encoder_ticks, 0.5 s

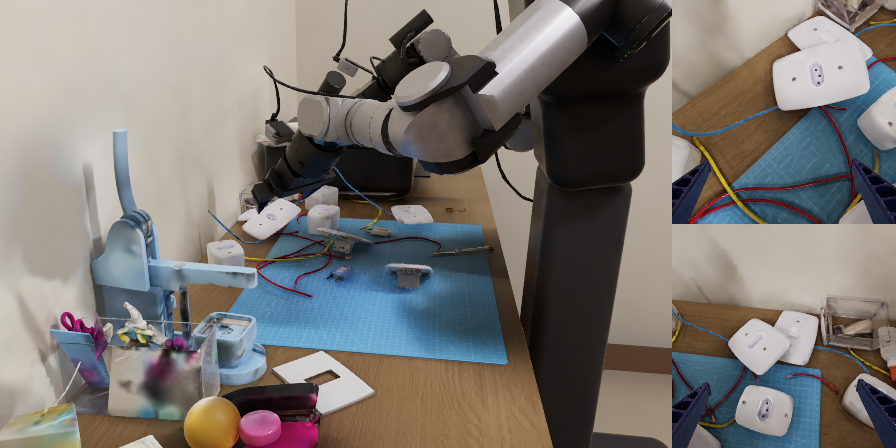R joints -10 -7 -6 -138 -14 87 -93, 435 -218 219, 79 12 -60, 15 -99 0, 103. L joints -51 37 -52 -88 47 41 74, 499 -18 116, 49 -56 -67, -69 -72 9, 103. Camera 209 1135 481, 15 -93 -33, -99 -16 0
1935,1964,1977,480,1887,3035,993,103,1467,2464,1453,1047,2582,2512,2888,103

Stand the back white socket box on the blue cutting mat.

1935,1964,1977,480,1887,3035,993,103,1339,2550,1280,1204,2669,2387,2829,103
